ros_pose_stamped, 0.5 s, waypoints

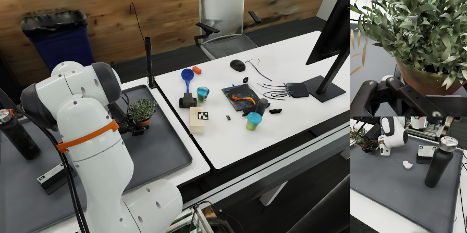R 549 -199 36, 16 -91 -37, -98 -18 1, 79. Camera -203 -9 892, 61 -30 -73, -44 -90 0
pose: {position: {x: 0.5487, y: -0.1995, z: 0.0361}, orientation: {x: 0.638, y: -0.527, z: 0.427, w: 0.363}}
gripper: {position: 0.0787}

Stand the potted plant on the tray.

pose: {position: {x: 0.5496, y: -0.1968, z: 0.0292}, orientation: {x: 0.633, y: -0.528, z: 0.433, w: 0.365}}
gripper: {position: 0.0383}
